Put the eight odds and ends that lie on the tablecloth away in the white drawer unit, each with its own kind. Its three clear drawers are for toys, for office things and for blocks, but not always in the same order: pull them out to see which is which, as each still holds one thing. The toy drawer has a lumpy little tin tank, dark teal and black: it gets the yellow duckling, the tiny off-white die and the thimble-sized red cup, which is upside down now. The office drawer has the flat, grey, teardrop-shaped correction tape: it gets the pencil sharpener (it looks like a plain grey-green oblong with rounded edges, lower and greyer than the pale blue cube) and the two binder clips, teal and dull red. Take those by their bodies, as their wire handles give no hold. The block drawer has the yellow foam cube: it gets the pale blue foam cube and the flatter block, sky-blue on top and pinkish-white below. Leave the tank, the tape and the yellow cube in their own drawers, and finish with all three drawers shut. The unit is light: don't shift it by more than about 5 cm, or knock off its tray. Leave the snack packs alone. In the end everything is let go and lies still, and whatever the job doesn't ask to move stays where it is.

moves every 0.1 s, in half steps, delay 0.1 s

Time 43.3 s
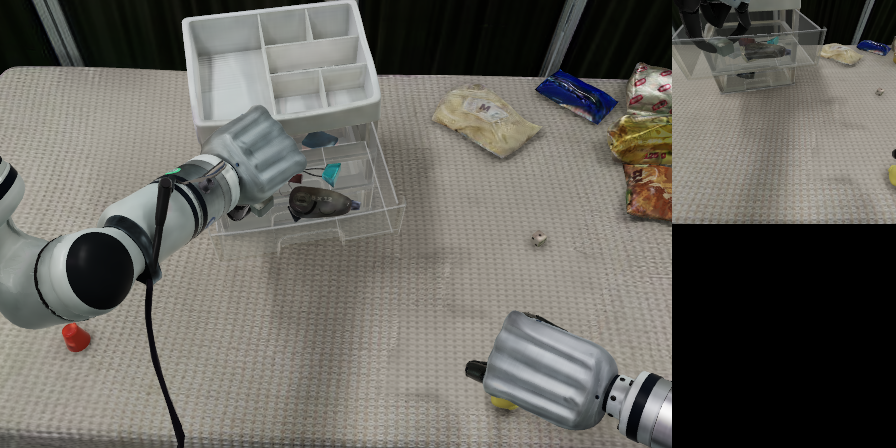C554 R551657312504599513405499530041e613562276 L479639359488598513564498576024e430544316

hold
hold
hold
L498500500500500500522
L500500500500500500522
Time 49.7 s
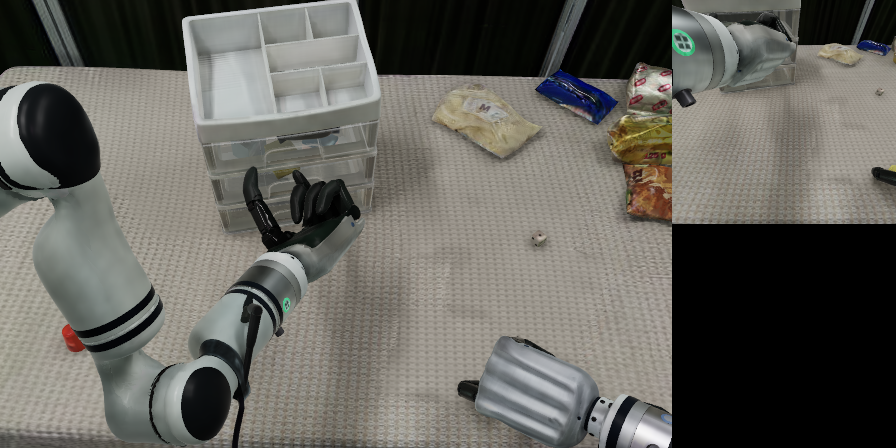C554 R551670312504599513405500530052e611574275 L485639364447497585567560544064e452571315

L500592498477486487500
L500592500477486487500
L500590500479486487500
L500568498484490491500
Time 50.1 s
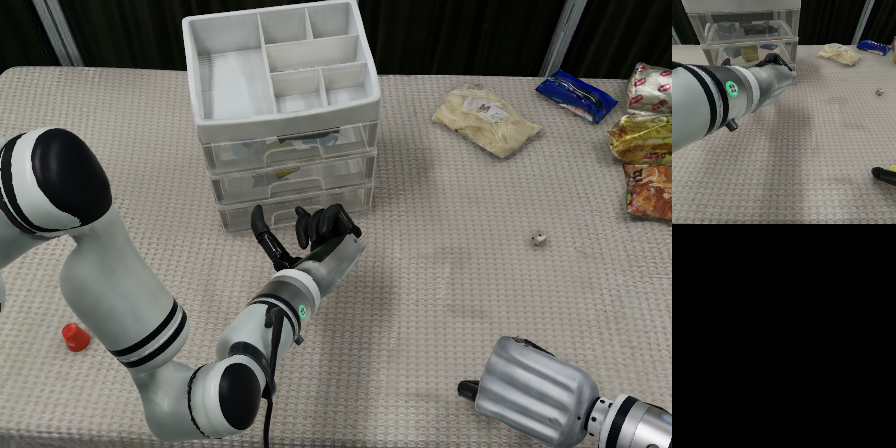C554 R551670312504599513405500530052e611574275 L485657364439515578568560542064e451578313

L500548496488494493500
L500524498494496496500
L502510498
hold
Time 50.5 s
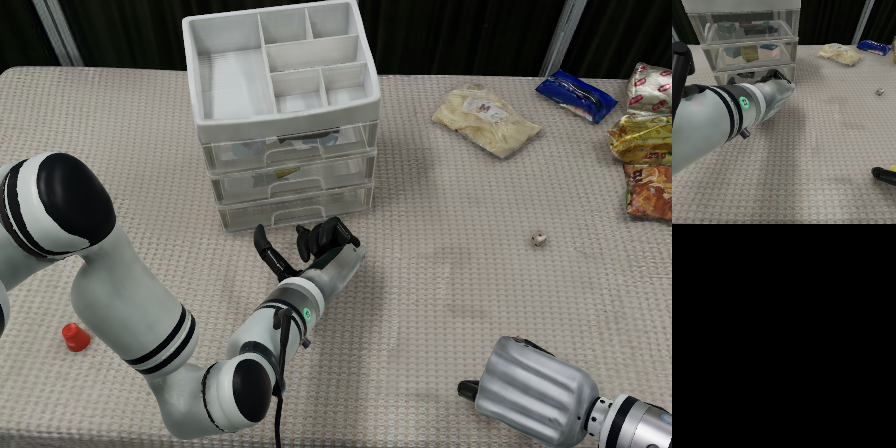C554 R551670312504599513405500530052e611574275 L485663364437521575569560541064e451582312

hold
hold
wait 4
R500500500500500500469 L499502512500496500500
R500498500500500500469 L497504524500492500500
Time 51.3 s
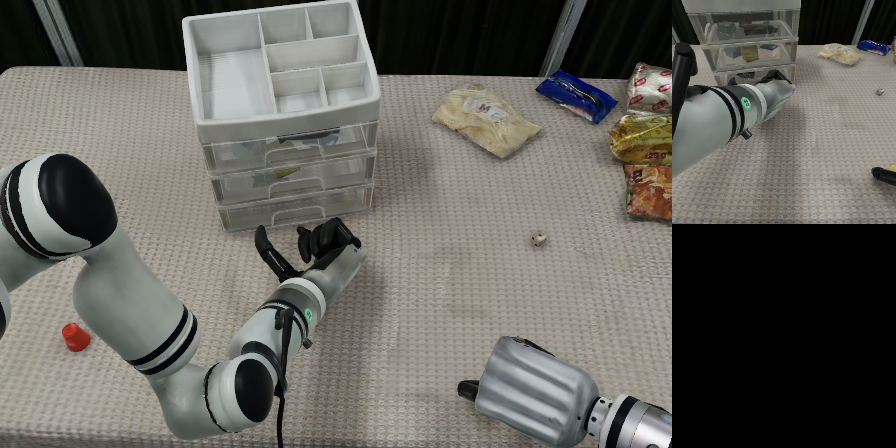C554 R551670312504599513405500530042e611574275 L485663364437521574568560541064e451582312

R500498500500500500485 L495504532500492500500
L496504534
L495502528
L495498522
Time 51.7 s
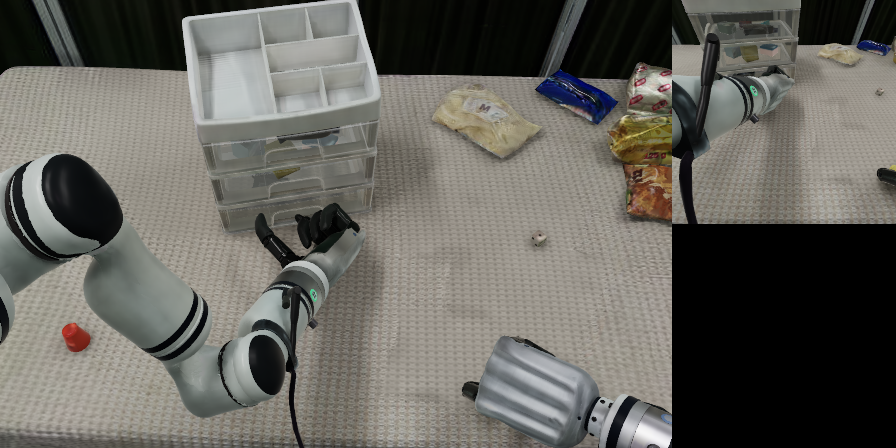C554 R551670312504599513405500530023e611573275 L484664370434521572567561543064e453582311

R500474500 L498490510512498509500
R500450500 L502482500525498521500
R500438502 L504486494521500519500
R502440502 L502486496515500511500
